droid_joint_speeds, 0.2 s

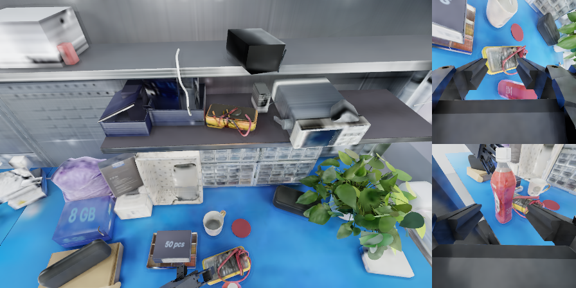R joints 45 -98 -98 -102 -92 -32 68, 185 -128 154, 48 74 -47, 83 -55 0, 73. L joints 88 90 -13 -101 33 68 -112, 301 49 130, 47 -45 -76, 5 -85 53, 51. Torso joints 111. Base. Camera 104 4 926, 72 0 -70, -1 -100 -1

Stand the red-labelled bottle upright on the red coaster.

[0.16, 0.00, -0.16, 0.09, -0.11, 0.18, 0.17, 0.00, 0.00, 0.00, 0.00, 0.00, 0.00, 0.00, 0.00, 0.33, 0.000, 0.000, 0.000, 0.00]
